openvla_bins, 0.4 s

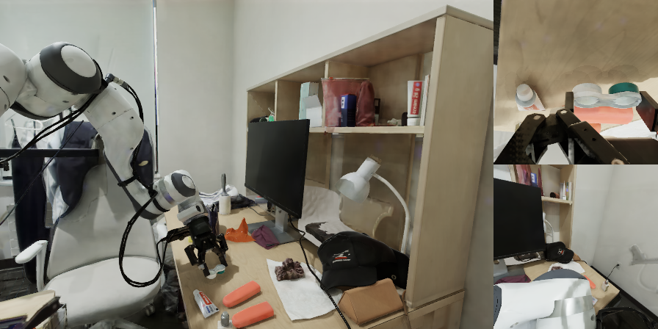R -95 326 749, 43 84 -34, 70 -7 71, 66. Camera 461, 2 -99 -13

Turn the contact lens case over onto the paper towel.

128 128 128 128 128 128 72
